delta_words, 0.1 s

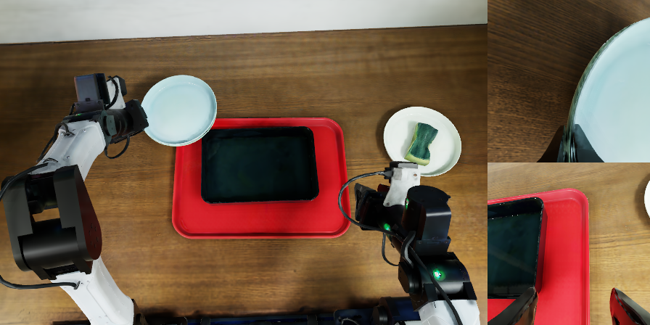R 236 760 239, -16 63 76, 98 22 2, 47. L -255 842 442, 21 83 52, 89 -39 25, 6. Camera 916, -1 93 37, 100 2 0

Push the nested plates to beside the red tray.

R right 0 open 1 L left 31 up 14 near 29 tipaway 2 ccw 2 tipleft 1 close 6
